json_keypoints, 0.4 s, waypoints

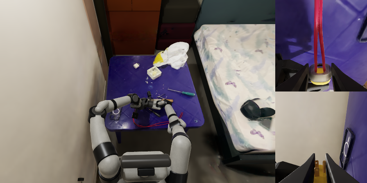R 522 16 90, 23 97 8, 7 7 -100, 16. L 478 22 95, 31 12 -94, 18 97 18, 34. Camera -81 36 1211, 53 -2 -85, -3 -100 1
{"right": {"points": [494.3, -100.0, 80.3, 520.5, 15.2, 107.9, 523.2, 17.5, 72.1]}, "left": {"points": [440.3, 7.6, 207.5, 482.8, 47.8, 99.4, 473.2, -4.1, 89.7]}}

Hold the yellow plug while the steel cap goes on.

{"right": {"points": [489.3, -86.7, 80.7, 512.8, 29.3, 102.9, 513.8, 31.2, 83.0]}, "left": {"points": [465.6, 20.1, 222.5, 499.9, 37.1, 108.3, 495.3, 17.8, 105.8]}}
